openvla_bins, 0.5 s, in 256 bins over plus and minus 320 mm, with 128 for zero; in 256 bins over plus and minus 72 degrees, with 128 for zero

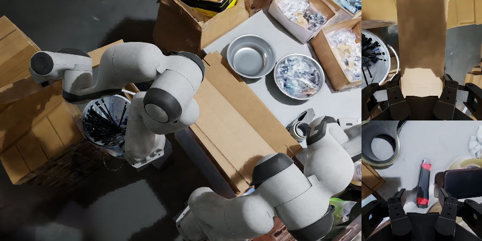R 671 110 1128, 17 21 96, 99 -5 -16, 54. L -490 -217 1088, -21 -13 97, -39 -90 -21, 57. Camera 1249, 0 -26 -96

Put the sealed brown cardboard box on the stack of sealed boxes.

128 128 128 128 128 128 161 84 164 131 158 106 118 51
